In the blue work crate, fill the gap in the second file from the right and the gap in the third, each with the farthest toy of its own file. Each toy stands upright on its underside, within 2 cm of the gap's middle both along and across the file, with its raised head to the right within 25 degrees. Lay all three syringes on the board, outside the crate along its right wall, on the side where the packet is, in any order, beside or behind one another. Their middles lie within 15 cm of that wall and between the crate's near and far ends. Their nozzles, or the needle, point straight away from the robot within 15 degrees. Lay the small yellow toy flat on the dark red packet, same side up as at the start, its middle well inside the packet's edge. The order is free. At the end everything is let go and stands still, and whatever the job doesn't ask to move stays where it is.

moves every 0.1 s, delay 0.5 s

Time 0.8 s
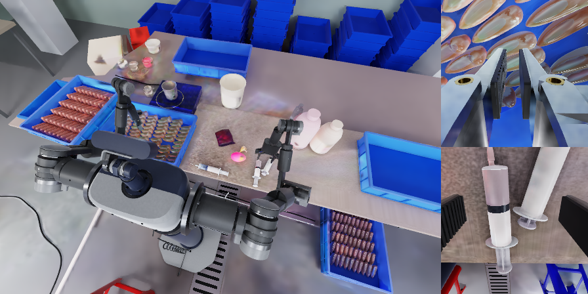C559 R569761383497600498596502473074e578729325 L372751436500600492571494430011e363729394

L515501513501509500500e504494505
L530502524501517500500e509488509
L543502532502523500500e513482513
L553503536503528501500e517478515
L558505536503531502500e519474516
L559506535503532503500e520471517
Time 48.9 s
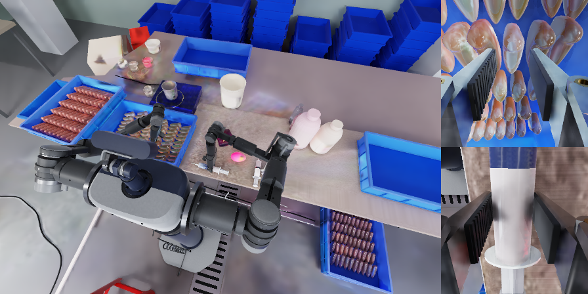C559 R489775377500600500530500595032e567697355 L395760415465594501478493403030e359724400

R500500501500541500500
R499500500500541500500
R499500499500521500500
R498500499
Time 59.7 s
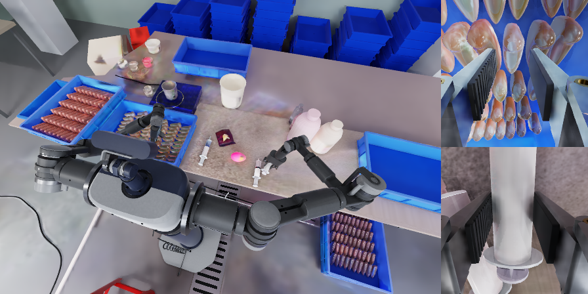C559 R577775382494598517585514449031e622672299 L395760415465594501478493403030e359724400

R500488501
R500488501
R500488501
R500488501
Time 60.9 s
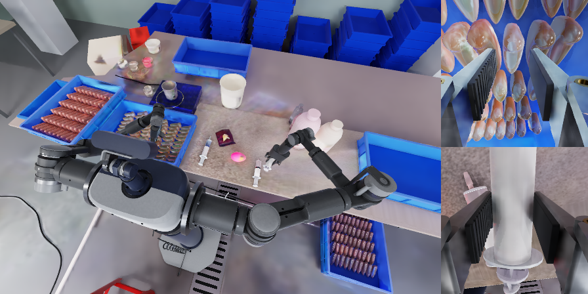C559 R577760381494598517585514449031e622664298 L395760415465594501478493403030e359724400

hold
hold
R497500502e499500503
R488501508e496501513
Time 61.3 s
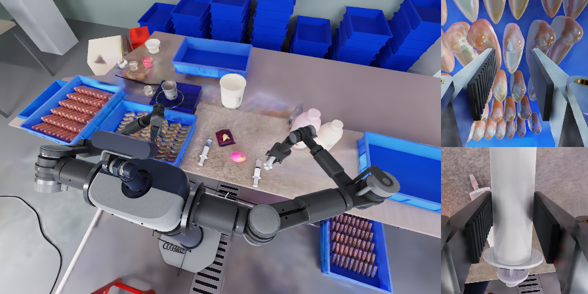C559 R577757382495598517585514449031e622662298 L395760415465594501478493403030e359724400

R475503516500498500500e492503527
R460505523500495500500e486505540
R447506528500495500500e479506551
R434507529500494500500e472507558
R422507528500493501500e463508562
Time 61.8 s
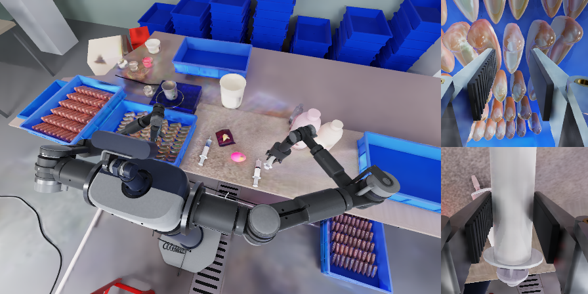C559 R575757383494598517584514448031e621662302 L395760415465594501478493403030e359724400

R411507525501492501500e455509563
R404507519501492501500e447510562
R398506512501492502500e441510558
R396504505501492502500e436510552
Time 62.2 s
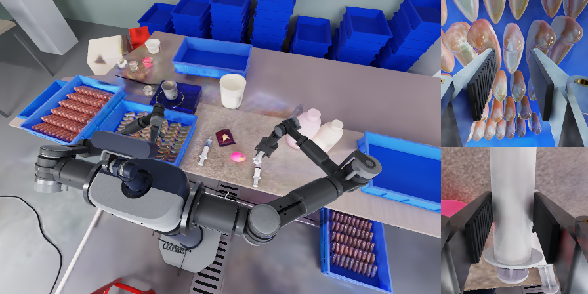C559 R555759394494598517587514453031e613664319 L395760415465594501478493403030e359724400

R397502497501492502500e433509545
R400501489500493503500e434508537
R409500484500493503500e438507528
R421498482501494503500e445506521
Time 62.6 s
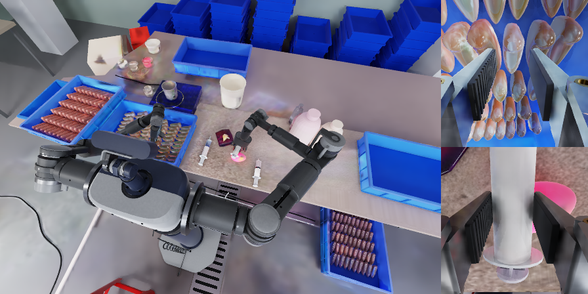C559 R518761403490598518590516460031e593668344 L395760415465594501478493403030e359724400

R435498482501495502500e453504514
R452498484500496502500e464503509
R471499489e479502505
R489500495e491501502
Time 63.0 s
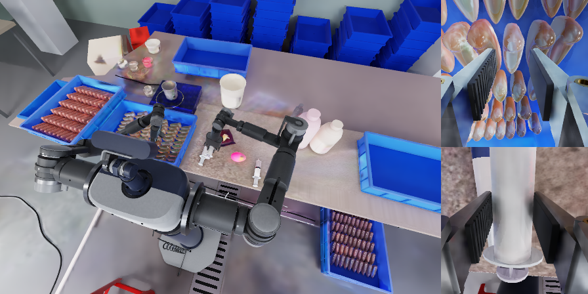C559 R478762401485597518593520468031e568671360 L395760415465594501478493403030e359724400

R497500499
hold
hold
hold
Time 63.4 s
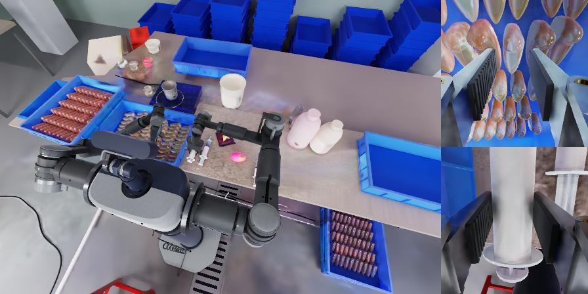C559 R457761395482597518594523473031e553672365 L395760415465594501478493403030e359724400

R500505500
R500509500
R500511499
R500512499
R500512499
R500511499
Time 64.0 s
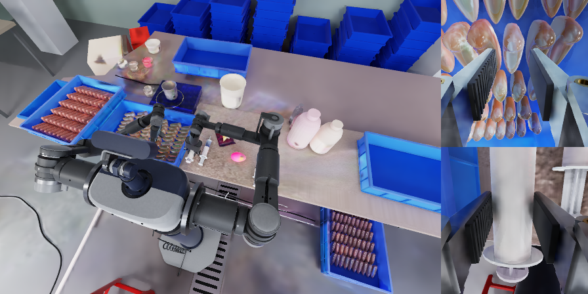C559 R457762396482597518594523473031e552673365 L395760415465594501478493403030e359724400

R500511499
R500512499
R500511499
R500511500
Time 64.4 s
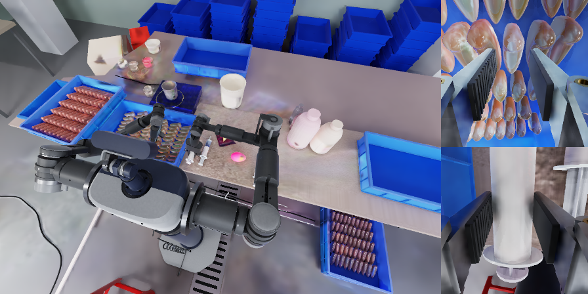C559 R457766395482597518594523473031e552675365 L395760415465594501478493403030e359724400

R500511500
R500512499
R500511499e499513498
R500511499e499513497
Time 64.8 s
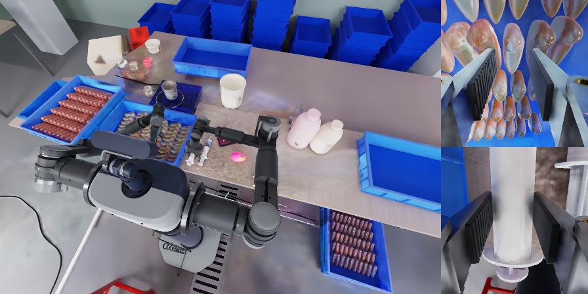C559 R457771395482597518593523473031e551678365 L395760415465594501478493403030e359724400

R499511499
R500510499
R500506499500500500521
R500502499500500500521
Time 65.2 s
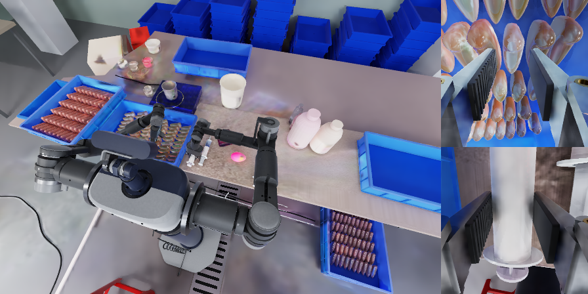C559 R457776396482597518594523473031e551681364 L395760415465594501478493403030e359724400

R500500500500500500516
hold
hold
hold
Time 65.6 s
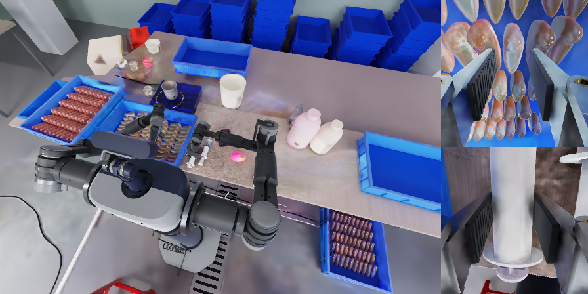C559 R457779395482597518594523473036e551684363 L395760415465594501478493403030e359724400

hold
R500495500
R500491500
R500489501
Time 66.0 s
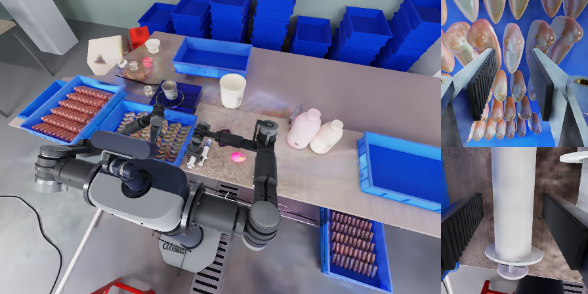C559 R457779395482597518594523473051e551684363 L395760415465594501478493403029e359724400

R500489501
R500489500
R500488501
R500488501
R500489501
R500489501
R500489501e501499500
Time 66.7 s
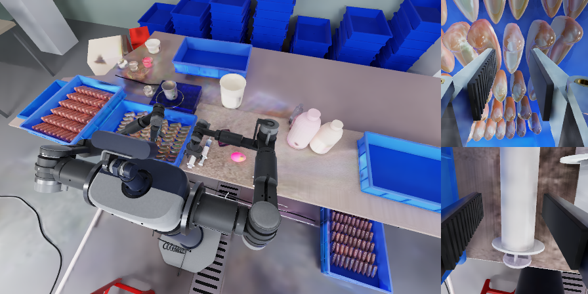C559 R456775395482597518594523473051e551682364 L395760415465594501478493403029e359724400

R500488501e501499500
R500489500
R500489501
R500489501
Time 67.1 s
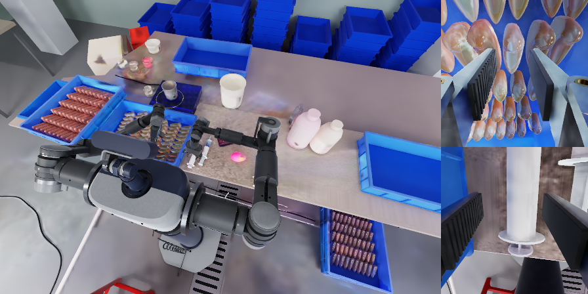C559 R456770395482597518594523473051e551680364 L395760415465594501478493403029e359724400

R500488501
R500488501
R500489501
R500489501
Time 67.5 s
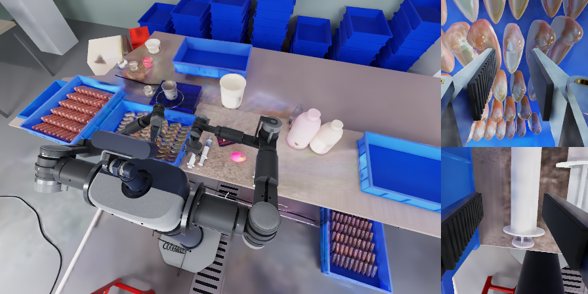C559 R456765395482597518594523473051e551678365 L395760415465594501478493403029e359724400

R500488501
R500488501
R500489501
R501489501
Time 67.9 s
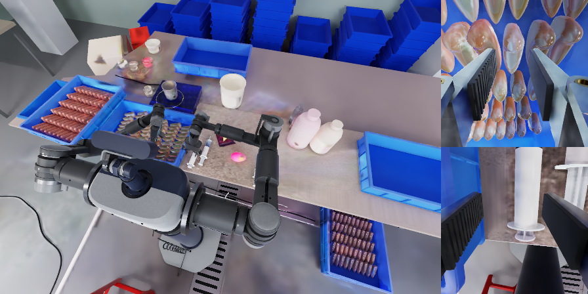C559 R456761395482597518594523473051e551675365 L395760415465594501478493403029e359724400

R500489500
R500488501
R500493501
R500498501
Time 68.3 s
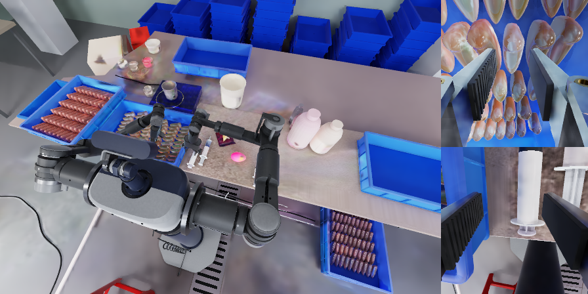C559 R456756395482597518594523473051e552673365 L395760415465594501478493403029e359724400

hold
hold
R506501502e504499499
R522504508501499498500e517496496
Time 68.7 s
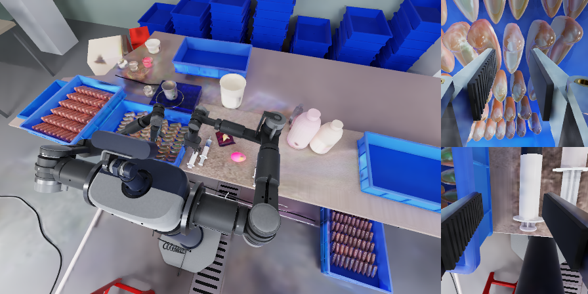C559 R456752395481597518594523473051e552671365 L395760415465594501478493403029e359724400

R545508514503499496500e532492492
R566511518504500496500e549489485
R584513517504500495500e561486477
R599514512504500494500e568483468
R606513503503500494500e572481458
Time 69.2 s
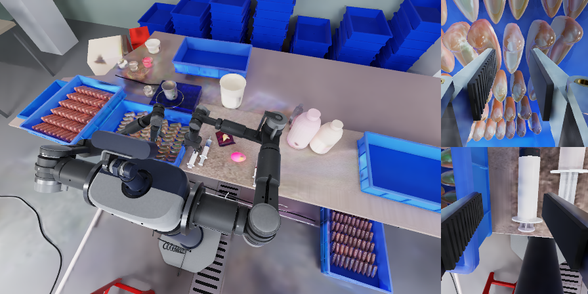C559 R460752397483597518594522474051e557669364 L395760415465594501478493403029e359724400

R608511492502501495500e571480449
R605510482501502496500e567481440
R598509472501502497500e560483434
R585507465e552486430
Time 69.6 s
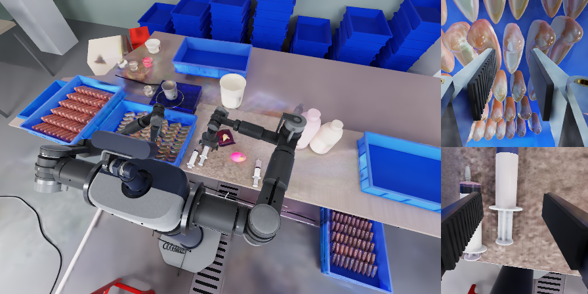C559 R492758402489596524596517478051e578664354 L395760415465594501478493403029e359724400

R571506460e542489432
R555505461500503501500e532492437
R541504465500503502500e523495445
R528503473e515497458
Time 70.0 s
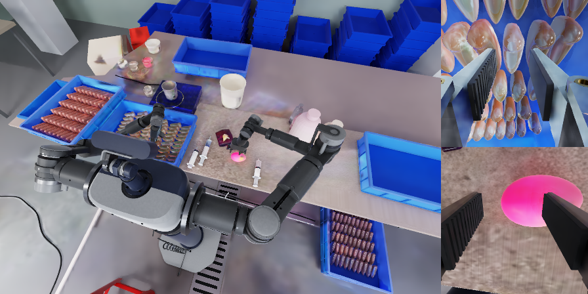C559 R534762395494596526597512480051e604657332 L395760415465594501478493403029e359724400

R516502484e508499476
R505501494e503499490
hold
hold
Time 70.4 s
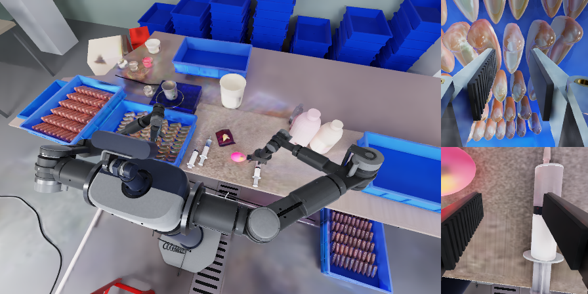C559 R557765379493596527597513478051e618653309 L395760415465594501478493403029e359724400

hold
hold
R500505500
R500510500
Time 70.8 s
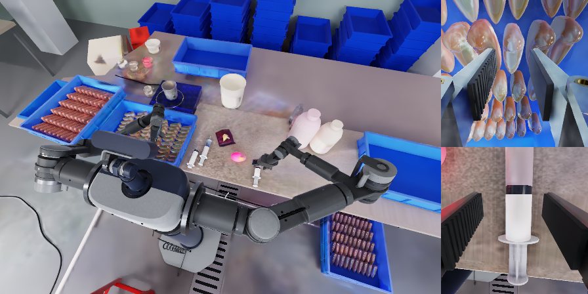C559 R561765375493596526596513477051e621653300 L395760415465594501478493403029e359724400

R500512498
R499512498
R499512499e498497507
R499513499e497496507
R501512499
R500512499500501501500
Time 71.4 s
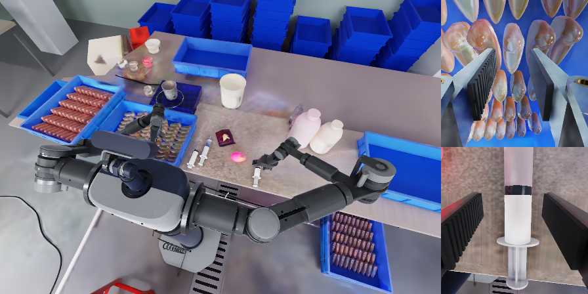C559 R561768375493596527596514477051e621653301 L395760415465594501478493403029e359724400

R500513499
R500513498e497498509
R500512499e496497510
R500511500
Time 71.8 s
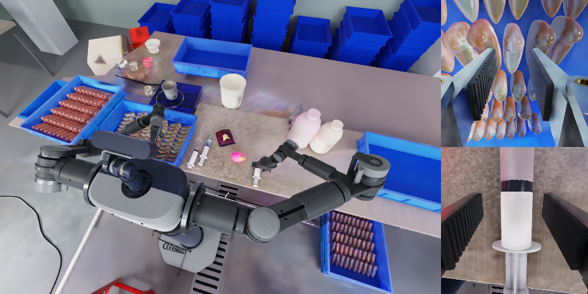C559 R561773375493596527596514477051e620653303 L395760415465594501478493403029e359724400

R500507500500500499495
R500503499499500500495
R499500499499499500490
R500500500500500500490
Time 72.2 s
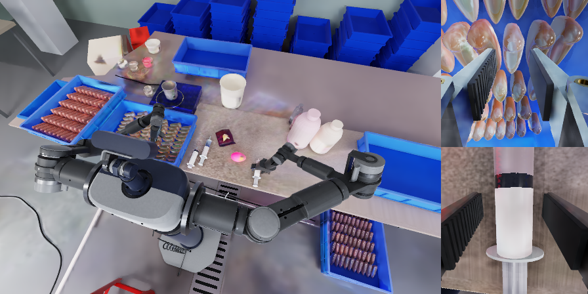C559 R561778374492596527596515476051e620654305 L395760415465594501478493403029e359724400

R500500501501500500490
R500500500500500500490
R499500499500500500490
R500500501500500500490
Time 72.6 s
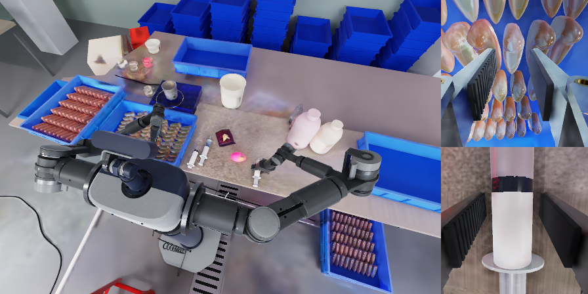C559 R561780375492596527596514476043e619654307 L395760415465594501478493403029e359724400

R500500500500500500495
R500500501500500500495
R500495500500500500495
R500490500500500500505
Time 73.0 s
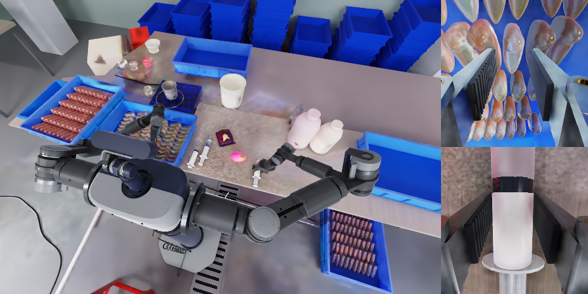C559 R560780375493596527596514476032e619654307 L395760415465594501478493403029e359724400

R500488500
R501488501
R500487502e499487499
R500487501e498485500
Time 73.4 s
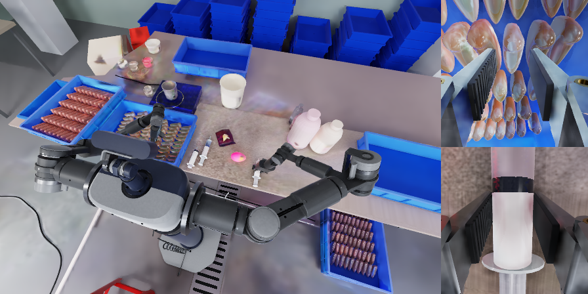C559 R560779375492596527596514477031e619654307 L395760415465594501478493403029e359724400

R502488500
R501488501
R500488501
R500487502
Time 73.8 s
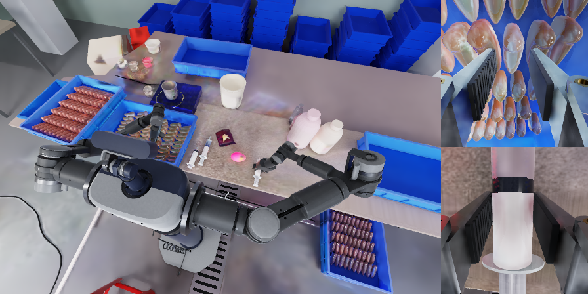C559 R561774374492596526596514476031e619651305 L395760415465594501478493403029e359724400

R500487502e498487499
R500488502e497486499
R501488501
R500487501
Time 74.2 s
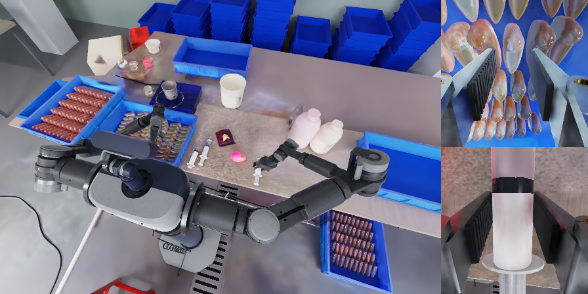C559 R560770374492596526596514477031e619647304 L395760415465594501478493403029e359724400

R500487501
R500488501
R500493501
R500497501e498493501
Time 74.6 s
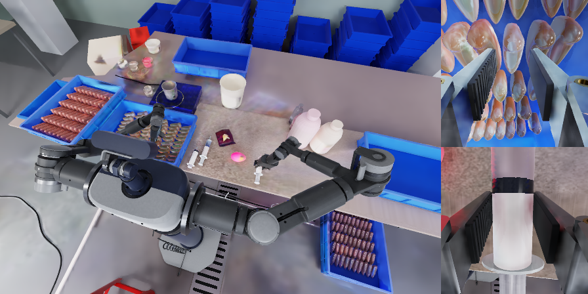C559 R560764375492596527596514476031e619643303 L395760415465594501478493403029e359724400

Re498494502
hold
hold
hold
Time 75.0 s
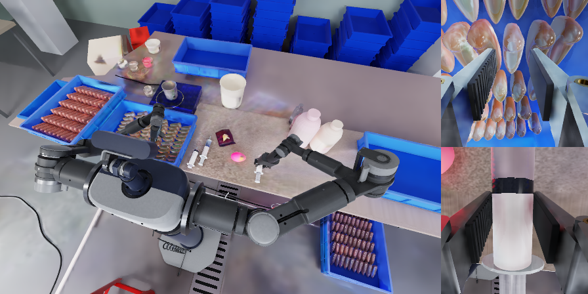C559 R560760375492596526596514477031e619641302 L395760415465594501478493403029e359724400

R500500507501500499500e498500505
R499498526503498497500e494502518
R495495551505496495500e488506535
R485493573507495494500e480512551
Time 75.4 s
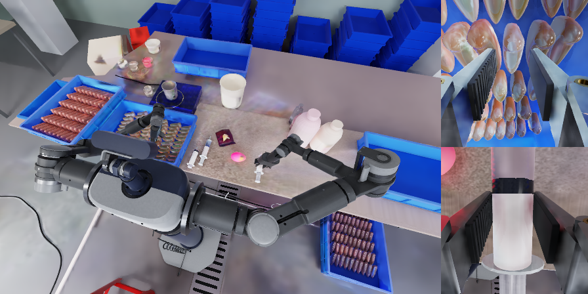C559 R561760374492596526596514476031e618640303 L395760415465594501478493403029e359724400

R469491588508495495500e471520562
R450491596508495497500e461529569
R431494595508495500500e451537570
R413498586506497504500e441545567
R403504571503500507500e433551560
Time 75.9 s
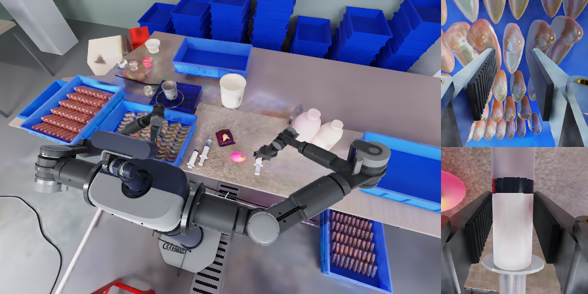C559 R559757395498594534598509481031e612644316 L395760415465594501478493403029e359724400

R397511553500502510500e427554550
R396517535496503512500e425553538
R402525516493504512500e426550527
R412527500491504511500e432543517
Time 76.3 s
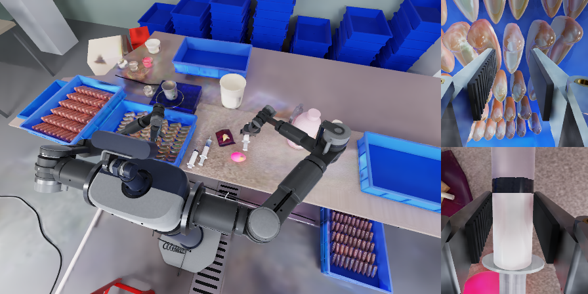C559 R536753436498589545599509487031e594657342 L395760415465594501478493403029e359724400

R426526489490503510500e442534509
R443522487491502508500e455525504
R466514490494501504500e472514501
R485505495497501502500e489505500
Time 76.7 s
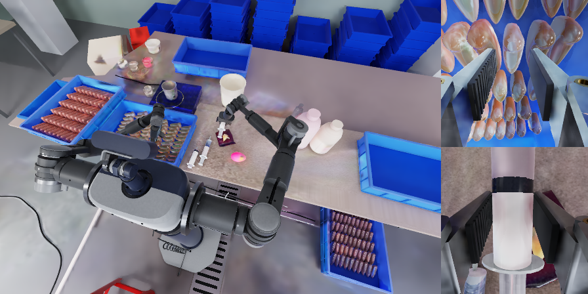C559 R497760454488590542596522481031e566677359 L395760415465594501478493403029e359724400

R495500498
hold
hold
hold
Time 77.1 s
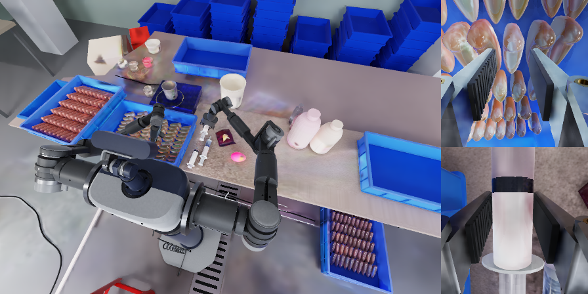C559 R474768450480593532592529474031e548688363 L395760415465594501478493403029e359724400

R500505500
R500509500
R500511500
R499511499
R499511499
R500511499
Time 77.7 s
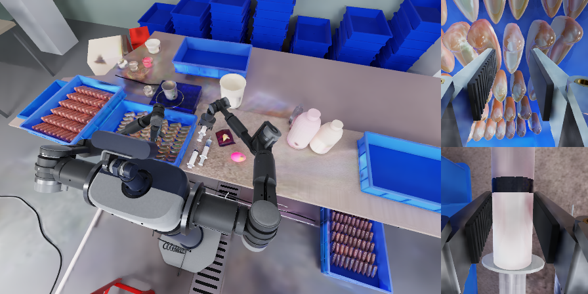C559 R474769450480593531592529473031e545690363 L395760415465594501478493403029e359724400

R500511499
R500510500
R500510500
R499510499
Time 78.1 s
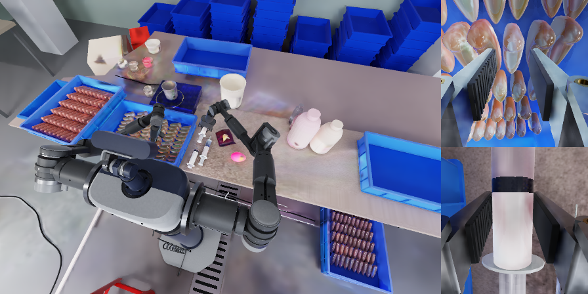C559 R473773450479593531592529473031e545692363 L395760415465594501478493403029e359724400

R499506499500500500521
R500502499500500500521
R500500500500500500516
hold
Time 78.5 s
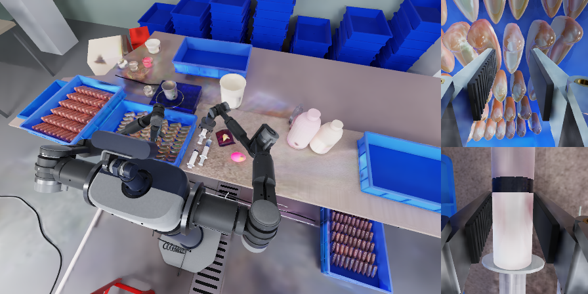C559 R474778450479593531592529473031e544693362 L395760415465594501478493403029e359724400

hold
hold
hold
R500496500
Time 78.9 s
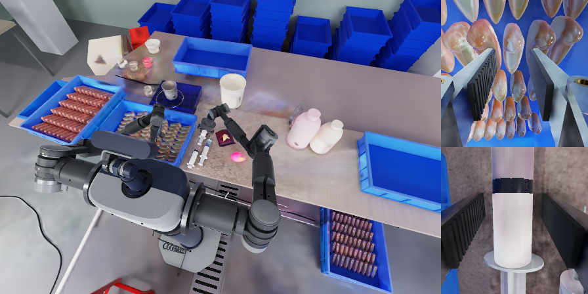C559 R473779450479593531592529473051e544694362 L395760415465594501478493403029e359724400

R500492500
R500490500
R501489500
R501489501
R500489501
R500489501
R500489501
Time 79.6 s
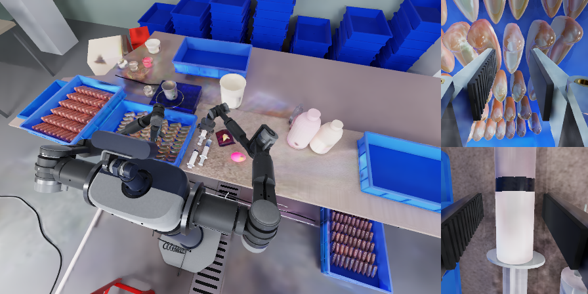C559 R473777449479593531592529473051e544693362 L395760415465594501478493403029e359724400

R500489501
R500489501
R500489501
R501489501
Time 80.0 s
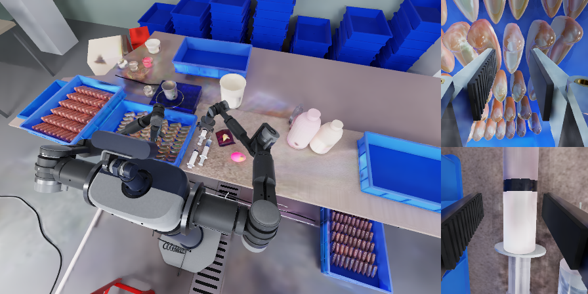C559 R473773449480593531592529474051e545691363 L395760415465594501478493403029e359724400

R500494500
R500498501
hold
hold
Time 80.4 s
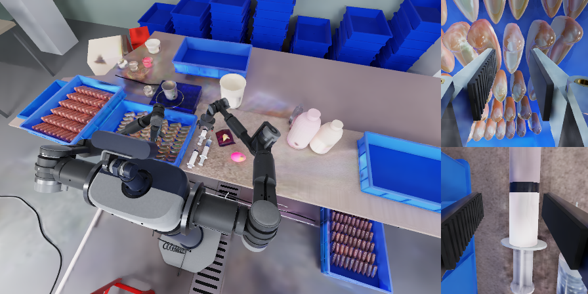C559 R473768449480593531592529474051e545689363 L395760415465594501478493403029e359724400

hold
hold
hold
hold
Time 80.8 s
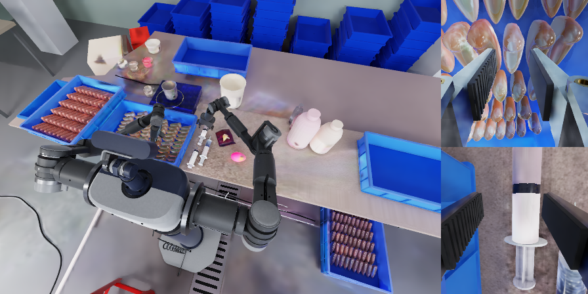C559 R473767450479593531592529473051e545689363 L395760415465594501478493403029e359724400

hold
hold
hold
hold
